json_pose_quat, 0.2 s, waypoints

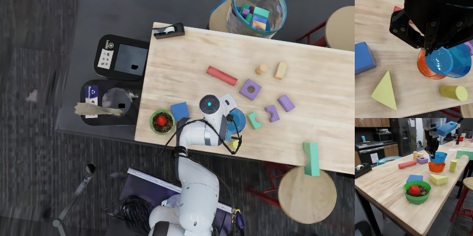R 469 -22 111, 2 -24 -97, 9 -97 24, 2. Camera 312 121 1412, 7 3 -100, 33 -94 0
{"arm": {"position": [0.469, -0.022, 0.111], "rotation": [0.123, 0.991, 0.047, 0.004], "gripper": 0.002}}

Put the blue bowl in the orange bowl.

{"arm": {"position": [0.469, -0.022, 0.081], "rotation": [0.120, 0.992, 0.045, 0.003], "gripper": 0.000}}
